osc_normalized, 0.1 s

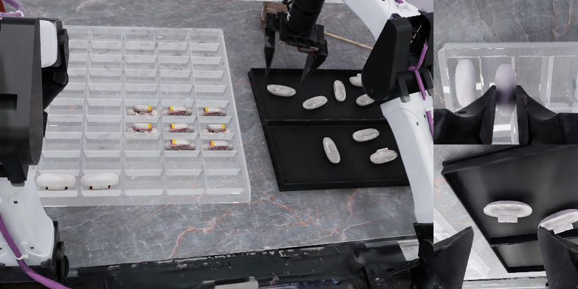R 447 -146 65, 3 1 -100, -20 -98 -2, 76. L 250 366 53, 3 56 -83, 100 -1 3, 22. Camera -266 190 713, 61 -20 -77, -12 -98 16

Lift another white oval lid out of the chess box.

[-0.003, 0.003, -0.012, -0.001, 0.008, 0.001, -0.74, -0.002, -0.002, -0.003, -0.003, 0.005, -0.001, 1.00]
